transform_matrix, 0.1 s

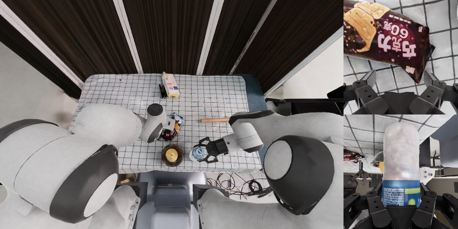R 246 -154 109, -27 90 -34, -96 -29 0, 60. L 398 61 17, 0 -1 -100, -98 22 0, 85. Camera 144 -22 865, 40 2 -91, 3 -100 -1
right matrix: 0.095 -0.957 -0.273 0.246 -0.327 -0.289 0.900 -0.154 -0.940 0.004 -0.341 0.109; gripper: 0.060
left matrix: -0.221 -0.975 0.003 0.398 -0.975 0.221 -0.006 0.061 0.005 -0.004 -1.000 0.017; gripper: 0.085

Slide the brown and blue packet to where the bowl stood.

right matrix: 0.095 -0.957 -0.274 0.247 -0.327 -0.291 0.899 -0.154 -0.940 0.004 -0.341 0.107; gripper: 0.021
left matrix: -0.172 -0.985 0.001 0.398 -0.985 0.172 -0.004 0.018 0.004 -0.002 -1.000 0.017
